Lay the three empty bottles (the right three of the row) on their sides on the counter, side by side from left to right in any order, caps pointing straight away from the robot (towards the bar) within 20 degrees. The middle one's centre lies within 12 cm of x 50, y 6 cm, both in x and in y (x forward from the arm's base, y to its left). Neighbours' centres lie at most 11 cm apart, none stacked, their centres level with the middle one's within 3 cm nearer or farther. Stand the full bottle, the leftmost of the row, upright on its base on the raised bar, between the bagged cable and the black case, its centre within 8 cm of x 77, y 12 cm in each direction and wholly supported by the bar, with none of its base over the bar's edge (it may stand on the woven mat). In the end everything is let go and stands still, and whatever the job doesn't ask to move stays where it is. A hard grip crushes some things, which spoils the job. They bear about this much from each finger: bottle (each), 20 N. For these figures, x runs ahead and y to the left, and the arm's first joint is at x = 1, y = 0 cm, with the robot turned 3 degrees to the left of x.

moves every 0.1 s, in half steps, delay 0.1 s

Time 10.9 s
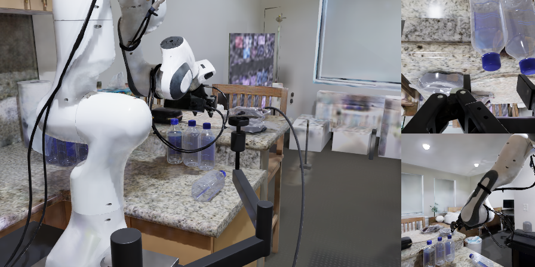C515 R499569577528570566408500539056e448463456

R495522516513496493500
R498514504508498497500
R502504498
R506496496
R505494494
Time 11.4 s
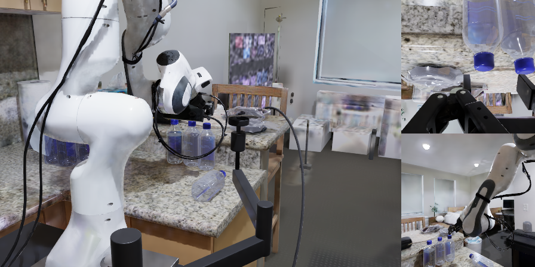C515 R498572580528565571407499538056e450465463

R505496494
R503498494
R501498494
R501500494
R501500494
R499500494
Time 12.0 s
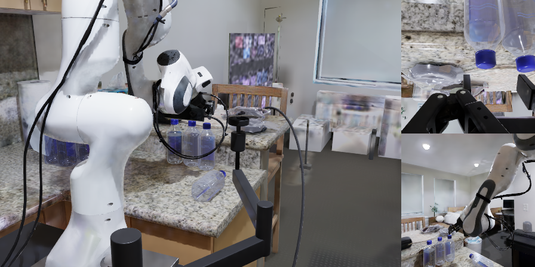C515 R498572580529564571407500538056e450465463

R499500494
R497500494
R496500496
R496498496
R496498498
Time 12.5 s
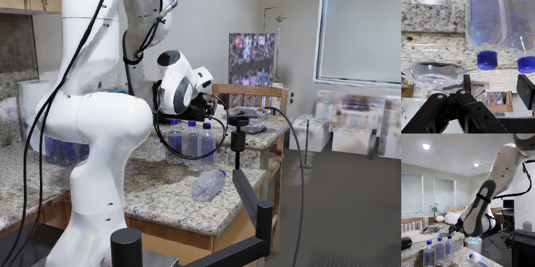C515 R499572579529565571407500538056e451465463

R498496498
R498498500
hold
hold
hold
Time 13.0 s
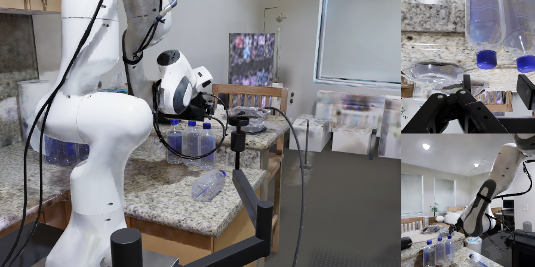C515 R498572579529564571407500538056e451465463

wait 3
R507514513
R512526527
R520544548
R528560572
R531562578
R531560576
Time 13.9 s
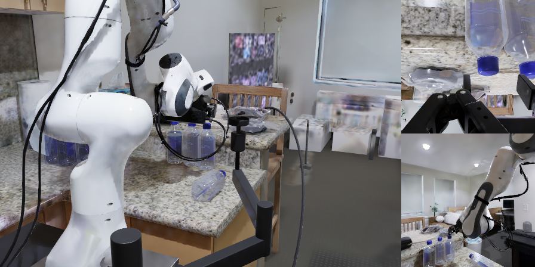C515 R500577583528566570408500538056e452467468

R525546562
R520534550
R513520537
R509512529
R506506522
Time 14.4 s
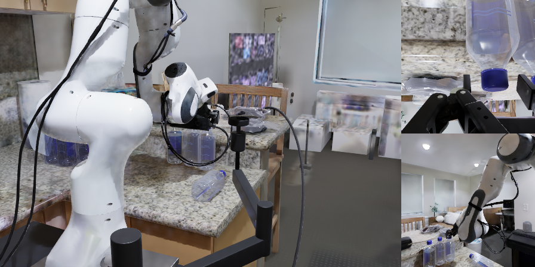C515 R503582589529566570408500538056e455471476

R506506520
R506506518
R506506518
R505508516502500498475
R505506512500500498475
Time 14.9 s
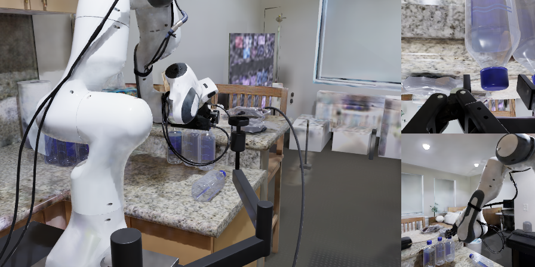C515 R503582591529565571407500538052e456472478

R503504506500500498479
R500500504500500500489
R500482498
R497464494496500500500
R494454476479500508500
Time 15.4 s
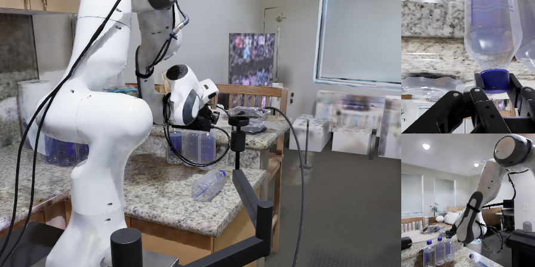C515 R504582592529564571407500538031e456472477

R488446455457502516500
R480458429440502525500
R472470408432502528500
R463496395428500530500
R456522389426498530500
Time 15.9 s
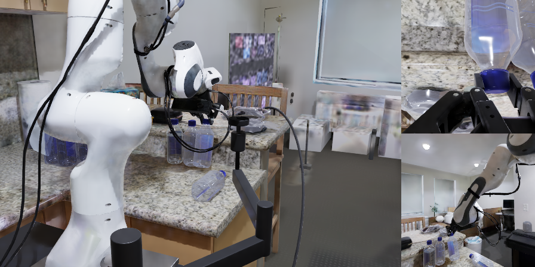C515 R502579584520587545408500540031e453467467

R457546393424500533500
R459558399427500534500
R468572410427502534500
R477582420427504536500
R483592437429504536500
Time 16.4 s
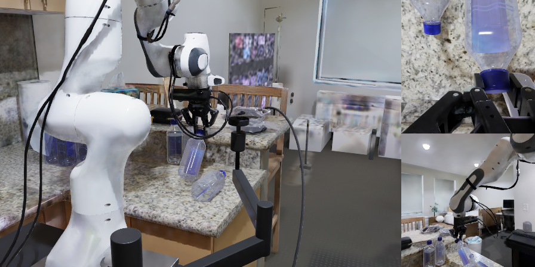C515 R496589564503600500409502541031e454468469

R488598451431504538500
R490582473445502533500
R491564487458502526500
R490532497473500518500e538548551
R488506497485500515500e524526522
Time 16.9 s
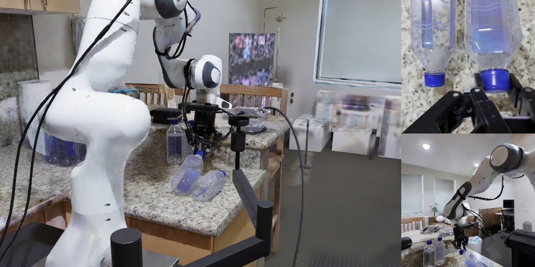C515 R496607558488594469410503543031e462478484

R488486495491500511500
R489478491495498508500
R487478489495498506500
R485480487495498506500
R487484487495498506500
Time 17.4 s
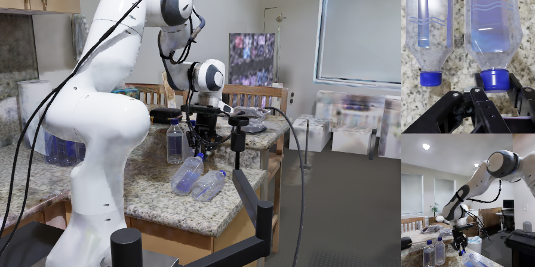C515 R496606559485593467410501543031e465481487

R491488489
R495492492
R497494494
R496496496
R496496498
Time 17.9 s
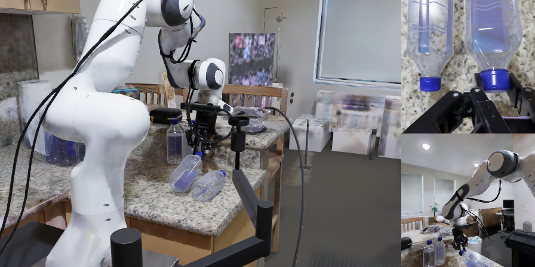C515 R495605558484592465409500543031e465481487

hold
hold
hold
R498502496
R498502496
hold
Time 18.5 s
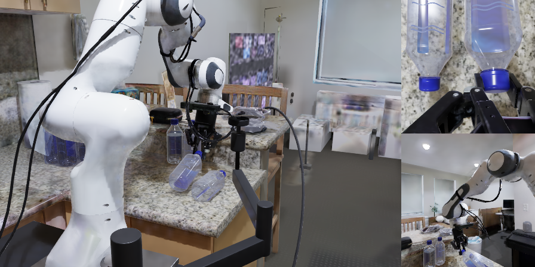C515 R494605558483592465410500543031e465481487

hold
hold
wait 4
R502518504
R504532504
R507556511
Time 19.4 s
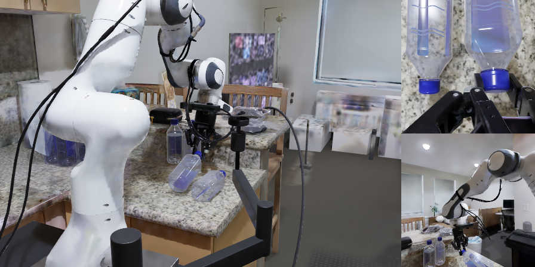C515 R494605557483592465410500543031e465481487

R512578519
R514584523
R516580525
R516562525
R518546527
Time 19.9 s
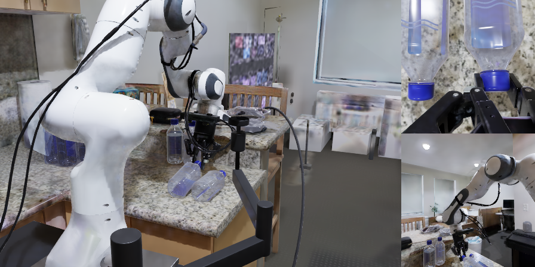C515 R494616557483592465410499543032e466484490

R518530525
R518522523
R516518521
R516516521
R516518519502500496524
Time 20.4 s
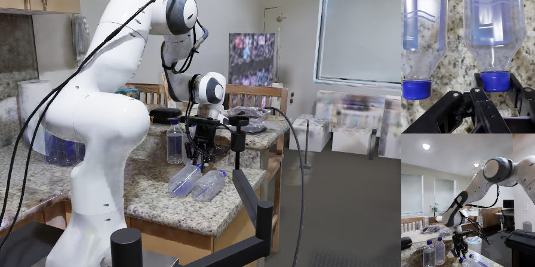C515 R494617558482592465410499543031e467486492

R513516517502500496524
R511498511504500496521
R508476505507500493512
R504434504525498486500
R498396500542498478500
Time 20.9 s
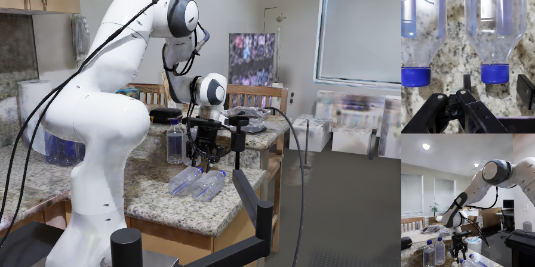C515 R497618563485594470410499543055e466485489

R487362489556496471500
R476340474562494469500
R461336467566492468500
R451342466566490470500
R444354475566488470500
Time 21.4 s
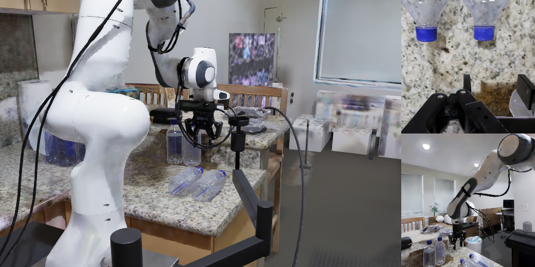C515 R498593570504599510409500541055e456470472

R439366485566488472500
R437388509568486474500
R434406532568484474500
R445446557564486476500
R456478574562486477500
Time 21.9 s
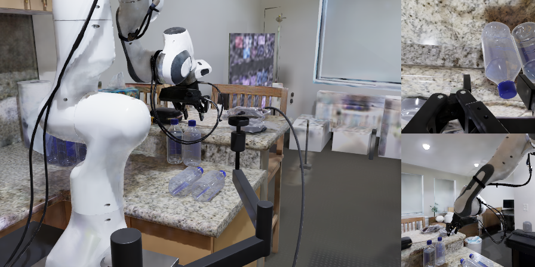C515 R489570580518582554406499533055e447463457

R473506564549490482500
R486524553535492487500
R493526531520496494500
R493514517510496497500
R493500509506498497500
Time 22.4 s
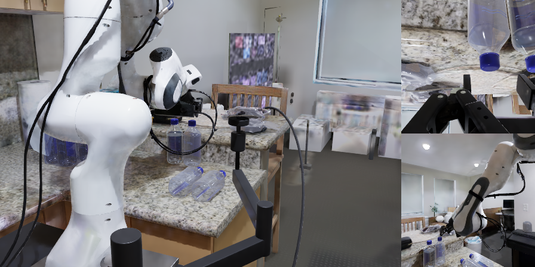C515 R486573589522566572404500529055e449466466

R492490503
R492490499
R492494497
R492496497
R494496495
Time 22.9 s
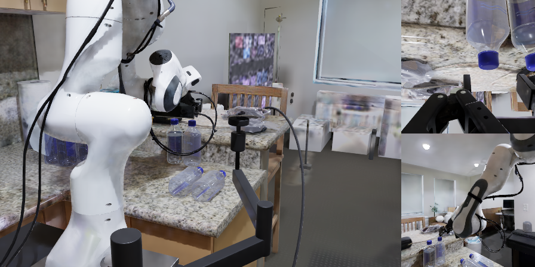C515 R486572590522565573404500529055e450466468

R496498494
R499498492
R499500492
R499500492
R499498492
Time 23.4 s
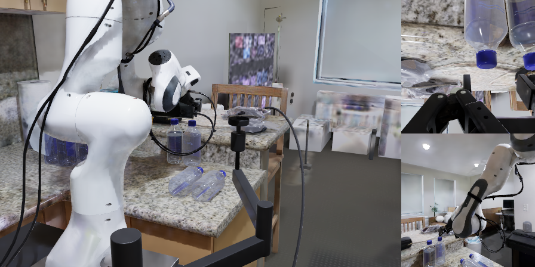C515 R485572590522564573404500529055e450466467

R499498494
R500498496
hold
hold
hold
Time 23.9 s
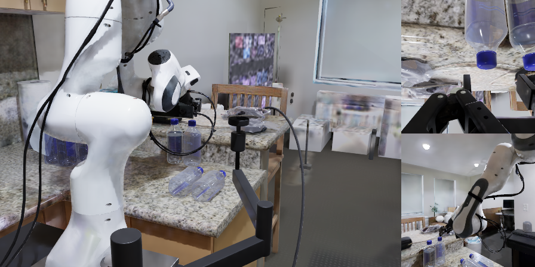C515 R485572589522564573404500529055e450466468

hold
R505512516
R509526529
R515544553
R522562574
R523564580
R525560578
R522548564
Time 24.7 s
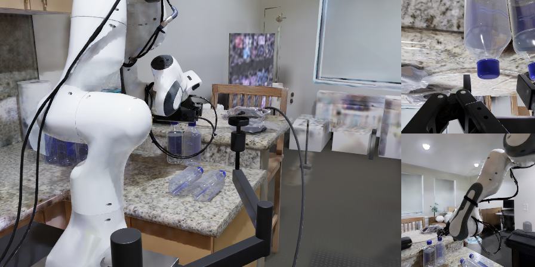C515 R487579596522565572404500528055e452470474

R519534553
R515520539
R513512529
R510508523
R510508519
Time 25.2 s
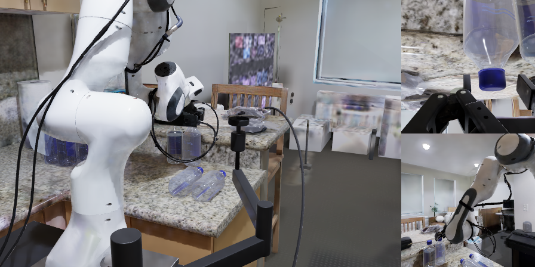C515 R488582601521565573404500528055e455474481

R507508515
R505508512
R503506506500500500476
R502502502500500500476
R500498500500500500479
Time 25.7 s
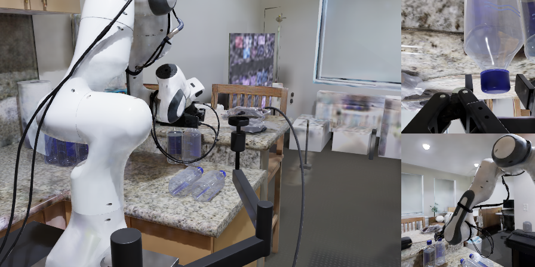C515 R489584603522565573404500529042e455475483

R500496498500500500489
R498480496
R497462494496500502500
R490452473477500508500
R482446449455498514500
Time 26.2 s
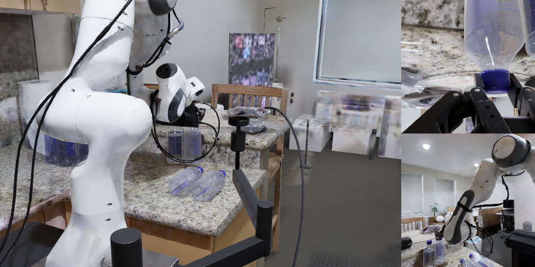C515 R489582603522566572404500529031e454473480

R467460424437500519500
R454472406430500522500
R443502392426506526500
R442528387424512527500
R454550387424518525500
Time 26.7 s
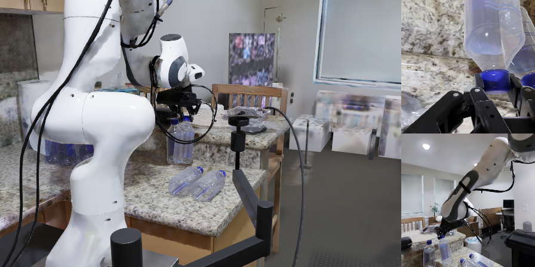C515 R481580590510592539404499527031e447467470

R465562393424522523500
R480574401424524523500
R492582410424524525500
R502594428426520524500
R509600441426518526500
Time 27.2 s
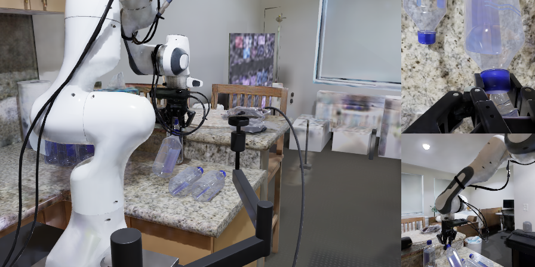C515 R474592572496600493407498537031e448470476

R513586461440514521500
R512570477453510518500
R509540489471506513500
R505512492481504508500
R503492492488504505500
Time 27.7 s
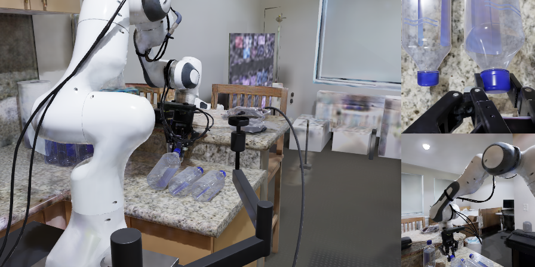C515 R476607568486594469409500541031e451480491

R501484488490504505500
R501484484492504505500
R502486482492504503500
R503490484492504503500
R501494488
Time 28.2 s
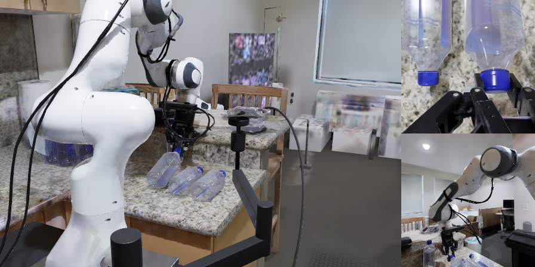C515 R476605567484593467409500542031e451482492

R499496494
hold
hold
hold
hold
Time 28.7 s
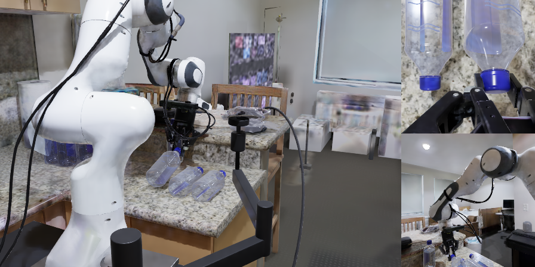C515 R475605567483592466410499543031e452482492

hold
R504500498
R504500498
R508516497
R510530499
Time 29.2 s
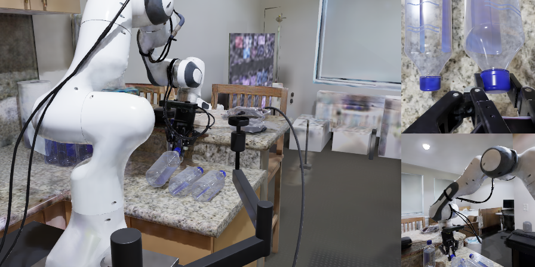C515 R476605567483592465410500543031e452482493

R512554503
R519574510
R520578518
R518572525
R512556525506498499500
